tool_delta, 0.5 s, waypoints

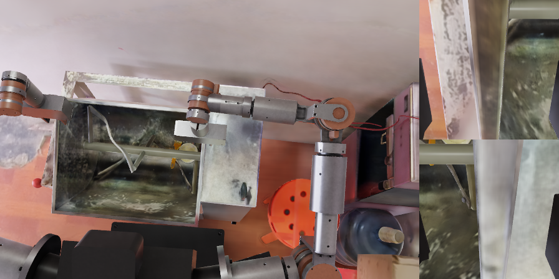R -22 1181 346, 2 100 8, 99 -1 -10, 46. L -480 1160 411, -1 100 -1, 99 1 -11, 46. Camera 1265, 0 96 28, 100 0 0

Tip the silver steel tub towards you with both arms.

R516499432501501501499 L510499431500501499499
